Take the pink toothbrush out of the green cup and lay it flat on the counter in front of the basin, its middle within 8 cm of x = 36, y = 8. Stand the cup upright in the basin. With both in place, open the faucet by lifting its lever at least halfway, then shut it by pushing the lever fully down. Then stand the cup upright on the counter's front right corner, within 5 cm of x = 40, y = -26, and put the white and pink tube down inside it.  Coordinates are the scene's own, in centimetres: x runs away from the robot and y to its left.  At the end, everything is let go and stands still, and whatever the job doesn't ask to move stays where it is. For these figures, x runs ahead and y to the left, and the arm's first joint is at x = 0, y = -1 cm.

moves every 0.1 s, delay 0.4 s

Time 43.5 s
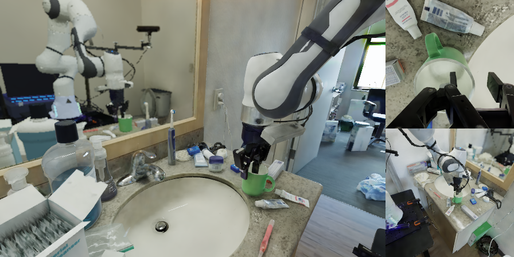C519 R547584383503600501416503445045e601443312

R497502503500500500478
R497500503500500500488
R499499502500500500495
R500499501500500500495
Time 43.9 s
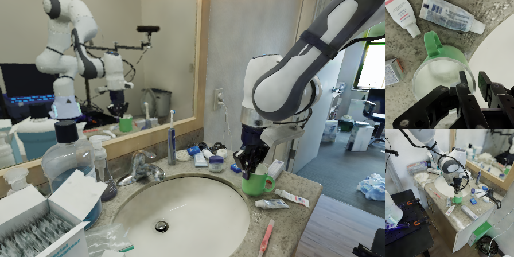C519 R547586384503600501416503445008e601444313

R500499500500500500495
hold
hold
hold
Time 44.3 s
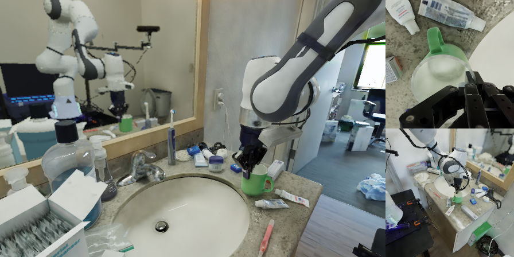C519 R546586385502600502416503445005e601444313

hold
R500484499
R500468499
R501457498
R502450496
R503460493
R503474491
R502487490
R502495490
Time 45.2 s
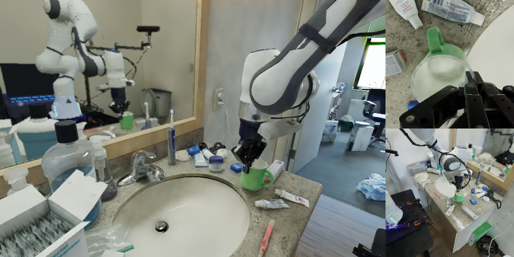C519 R546579387503600503416504446005e602442311

R502498490497499500495
R502498492
R502497494
R502497497
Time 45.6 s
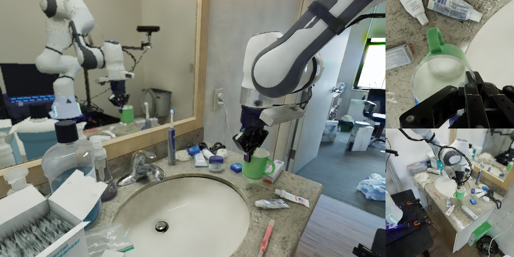C519 R546573387503600503416504446005e604440307

R502497498
R502498500
hold
hold
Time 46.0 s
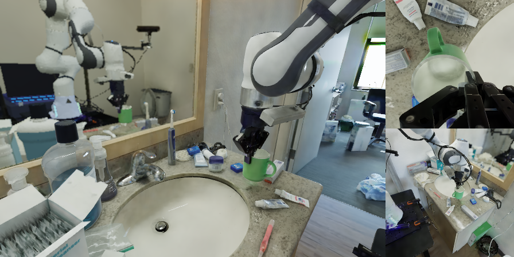C519 R546573385503600501416503445005e605440306

hold
hold
hold
hold
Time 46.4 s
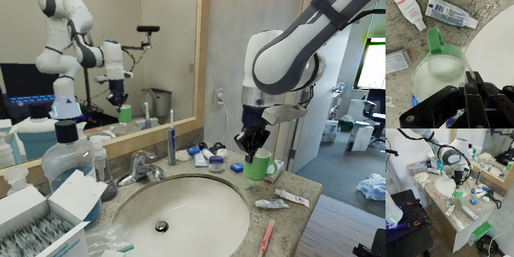C519 R546572384503600501417503445005e605440306

R486501493499499500495
R473502485499498499495
R470502484498498499495
R463502482498498499495
R459502483498498498495
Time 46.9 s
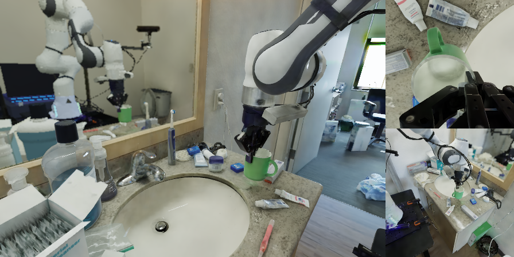C519 R545572383503600501417503444005e605440305

R455504483498498498495
R462505488
R462506488498500498495
R460508488498500497495
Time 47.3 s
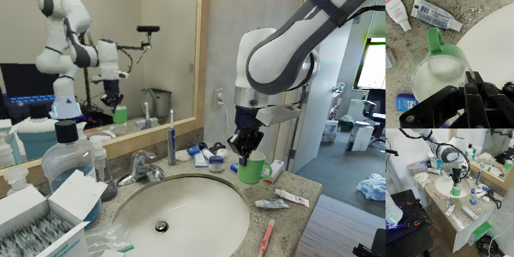C519 R536572376503600499420502440005e603440305

R456508486498499497495
R462508490499500497495
R462512489499500497495
R461516490499499497495
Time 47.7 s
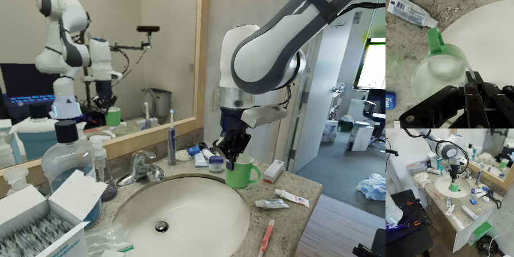C519 R528572371504600497422502437005e600441306

R458520488499499496495
R465518492500500497495
R466524494500500497495
R467530495501500497495
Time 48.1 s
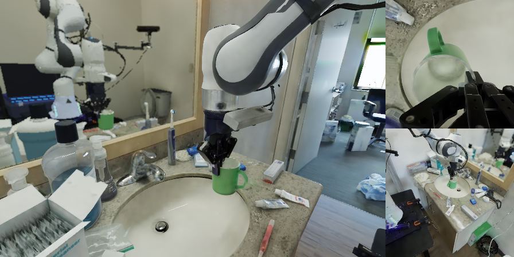C519 R517573365505600495424501435005e595444308

R464535494501499496495
R470531497501500497495
R471536498
R474541501501501498495
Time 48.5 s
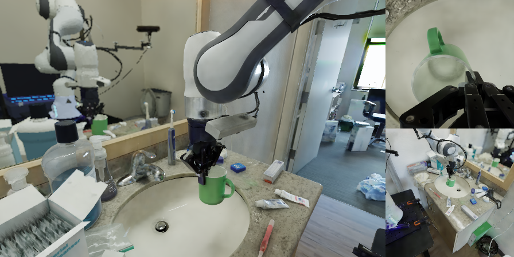C519 R507579360507600493427500432005e588448312

R474547502
R477540504
R479544506503501499495
R481547507503501499495
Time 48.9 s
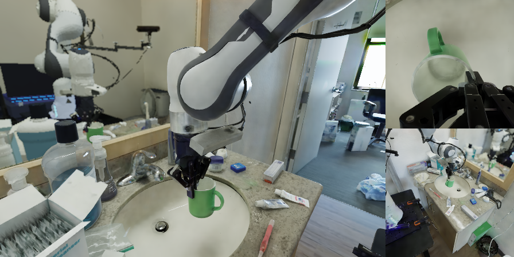C519 R502586357509599491428500431005e583453315

R482547508504501500495
R484547509504502500495
R486543509504502500495
R488537510504502499495
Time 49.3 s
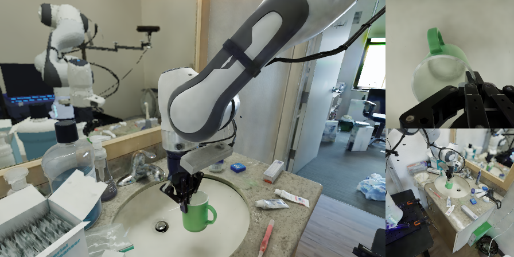C519 R498597355510599490428500430005e577459319

R489529510504502499495
R490525509505502500495
R490522509505502500495
R492521508505501500495
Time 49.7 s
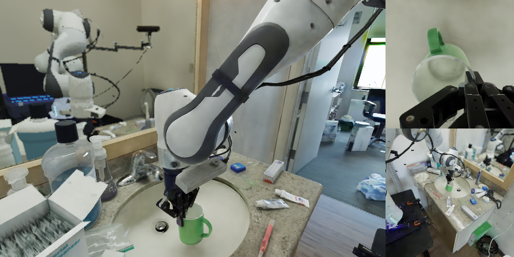C519 R496609355510599489428500430005e572466322

R492519508504501500495
R492519508504502500495
R492519508504502500495
R493517507505502500495
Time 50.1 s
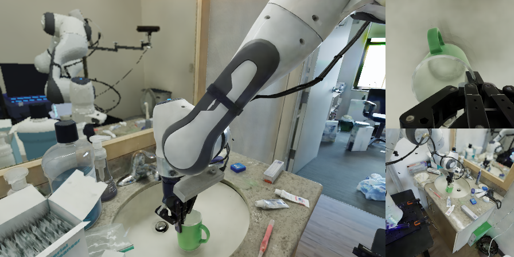C519 R495613356510599489428500430005e570469324

R493516507505501499495
R494514507505501499495
R494512507504501499495
R494511507504502500495
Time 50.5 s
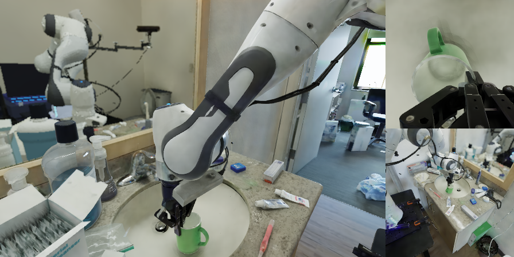C519 R495615356510599489428499430005e569471324

R495510507504502500495
R495510507504502500495
R495510507504502500495
R495509505504501499495
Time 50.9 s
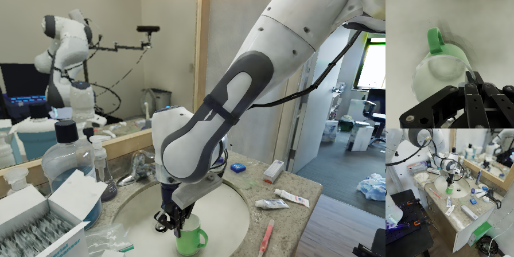C519 R495616356510599490428500430005e569472325

R496507503
R497503501
hold
hold
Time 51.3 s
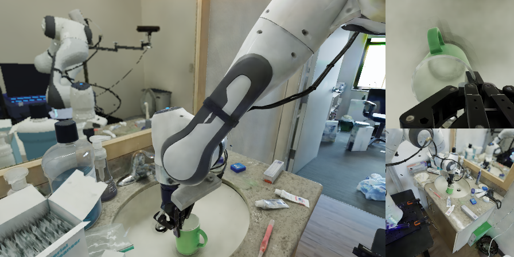C519 R494618357510599492428502431005e568473324

R502500501
hold
hold
hold
